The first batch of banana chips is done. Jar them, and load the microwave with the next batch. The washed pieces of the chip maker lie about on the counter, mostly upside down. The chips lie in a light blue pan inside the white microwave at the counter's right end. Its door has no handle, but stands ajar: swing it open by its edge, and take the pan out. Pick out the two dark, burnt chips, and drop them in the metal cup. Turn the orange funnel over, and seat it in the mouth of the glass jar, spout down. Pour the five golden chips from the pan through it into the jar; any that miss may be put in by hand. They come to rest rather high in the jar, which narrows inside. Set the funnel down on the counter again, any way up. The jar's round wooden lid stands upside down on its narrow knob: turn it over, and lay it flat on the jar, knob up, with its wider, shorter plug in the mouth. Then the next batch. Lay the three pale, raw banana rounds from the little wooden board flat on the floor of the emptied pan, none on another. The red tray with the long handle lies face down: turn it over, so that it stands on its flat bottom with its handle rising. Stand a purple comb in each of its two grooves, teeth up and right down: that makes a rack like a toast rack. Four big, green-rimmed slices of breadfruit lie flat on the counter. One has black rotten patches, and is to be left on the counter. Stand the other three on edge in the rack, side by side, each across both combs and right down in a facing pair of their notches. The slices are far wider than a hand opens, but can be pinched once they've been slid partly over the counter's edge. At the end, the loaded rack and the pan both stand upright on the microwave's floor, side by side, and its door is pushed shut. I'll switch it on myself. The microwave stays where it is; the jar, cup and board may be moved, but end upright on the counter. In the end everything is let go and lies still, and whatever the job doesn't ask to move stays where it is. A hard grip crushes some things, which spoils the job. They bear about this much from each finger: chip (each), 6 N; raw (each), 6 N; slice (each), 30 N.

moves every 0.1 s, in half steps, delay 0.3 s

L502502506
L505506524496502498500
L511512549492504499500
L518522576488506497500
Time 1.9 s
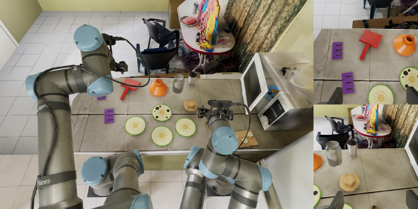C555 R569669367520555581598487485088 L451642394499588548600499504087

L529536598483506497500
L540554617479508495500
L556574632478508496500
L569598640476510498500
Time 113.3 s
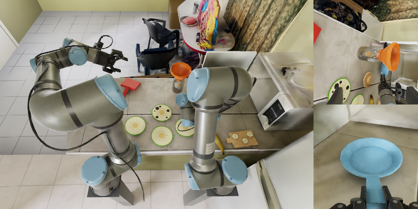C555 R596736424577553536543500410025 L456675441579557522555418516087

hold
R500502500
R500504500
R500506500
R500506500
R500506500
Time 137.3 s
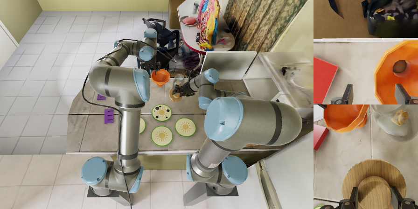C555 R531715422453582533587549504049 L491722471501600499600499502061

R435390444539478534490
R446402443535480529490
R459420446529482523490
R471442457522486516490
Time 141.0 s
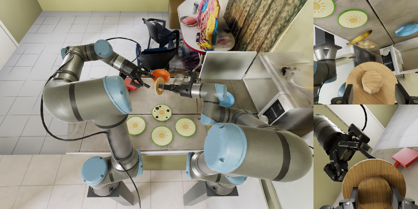C555 R507678405416534543554567552049 L496677410586542469540486591055

L509508496492502503500
L508506497495502504500
L508504497494502502500
L508506497494502502500
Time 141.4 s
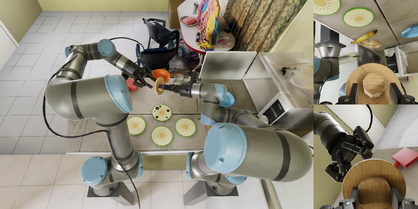C555 R507678405416534543554567552049 L499679409584542465542492590047

L508506497494502502500
L506506498495502504500
L506504498
L504504499497502502500
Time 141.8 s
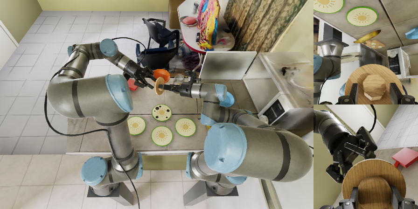C555 R507678405416534543554567552049 L500679408582542462543496590047

L504504499496502501500
L504504499
L504502499497502502500
L504504499
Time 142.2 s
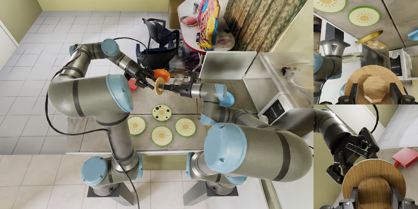C555 R507678405416534543554567552049 L501680407581542460545499590047

L504504499497502502500
L504504499
L506504498494502502500
L506504498
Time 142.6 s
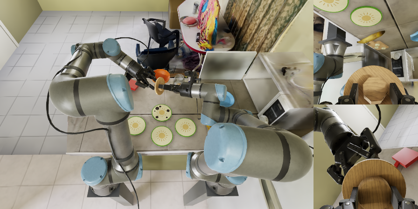C555 R507678405416534543554567552049 L502680407580543459546501589047

L504504499
L502502499498500501500
hold
hold
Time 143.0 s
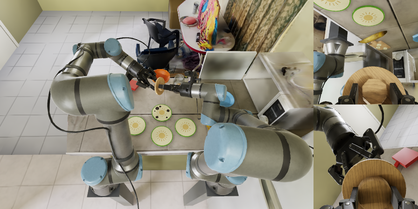C555 R507678405416534543554567552049 L503681407580542457546503589047

hold
hold
L500502500498500501460
L500502500498500501460
